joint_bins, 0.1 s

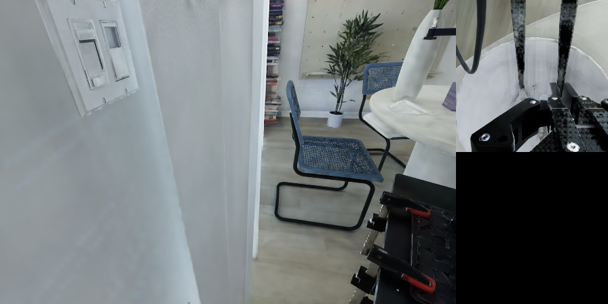R joints -87 46 -9 -87 12 123 33, 667 -37 53, -15 6 -99, 71 70 -7, 7. Camera -488 285 433, 69 51 -52, 58 -81 -2

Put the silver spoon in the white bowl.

128 128 128 127 128 129 127 7
